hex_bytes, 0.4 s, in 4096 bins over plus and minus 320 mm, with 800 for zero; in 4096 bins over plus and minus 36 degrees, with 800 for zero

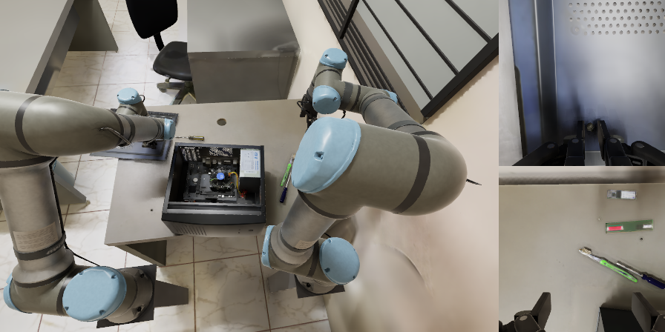R 271 734 617, 0 100 0, 12 0 -99, 88. L -396 958 647, 0 100 0, 4 0 100, 18. Camera 980, 6 87 50, 100 -6 0

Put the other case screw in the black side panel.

8008008008008008000008007FF7C5800800800B5D
